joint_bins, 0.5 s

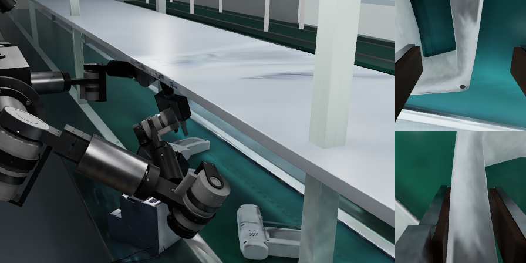R joints -32 74 24 -111 37 80 40, 493 -90 67, 52 43 -74, 63 -78 0, 21. L joints 5 78 -7 -75 -65 91 99, 666 290 82, 31 11 -94, -35 94 0, 49. Camera -33 -1428 730, 39 86 -33, 91 -41 0

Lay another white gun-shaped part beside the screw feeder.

148 153 84 123 179 79 74 0 128 128 128 128 128 128 128 170
